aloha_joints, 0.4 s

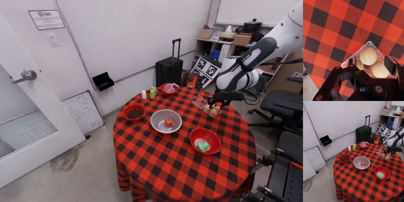R joints -24 40 -3 -117 2 156 25, 514 -262 81, -2 0 -100, 80 60 -1, 58. Camera 359 437 644, 59 -51 -63, -68 -73 -5
[-0.427, 0.694, -0.048, -2.038, 0.033, 2.718, 0.432, 0.70]

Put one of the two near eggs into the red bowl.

[-0.427, 0.783, -0.045, -2.003, 0.038, 2.791, 0.436, 0.70]
